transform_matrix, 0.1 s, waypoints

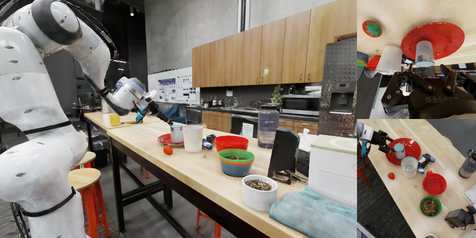R 601 38 114, 51 -52 -69, 71 71 -1, 88. Camera -183 -482 289, 85 51 -16, 51 -86 -4
matrix: -0.495 0.705 0.508 0.601 0.478 0.709 -0.519 0.038 -0.726 -0.014 -0.688 0.114; gripper: 0.088

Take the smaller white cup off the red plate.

matrix: -0.507 0.698 0.505 0.628 0.490 0.716 -0.497 0.014 -0.709 -0.004 -0.706 0.067
